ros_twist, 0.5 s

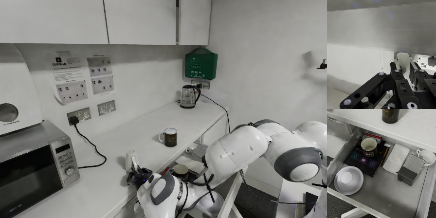R 763 368 42, 92 -39 -7, 39 92 0, 17. Camera 225 763 612, 61 -71 -36, -76 -65 -2

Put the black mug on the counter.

twist: {linear: {x: 0.000, y: 0.000, z: 0.001}, angular: {x: 0.00, y: 0.00, z: 0.00}}
gripper: {position: 0.045}
